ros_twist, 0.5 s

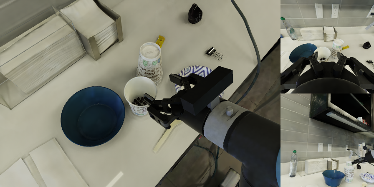R 524 63 159, 87 0 -49, 0 -100 0, 73. Camera 391 230 548, 35 -28 -89, -64 -77 -2

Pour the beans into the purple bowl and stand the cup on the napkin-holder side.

twist: {linear: {x: -0.038, y: 0.029, z: -0.026}, angular: {x: 0.01, y: -0.14, z: 0.00}}
gripper: {position: 0.073}
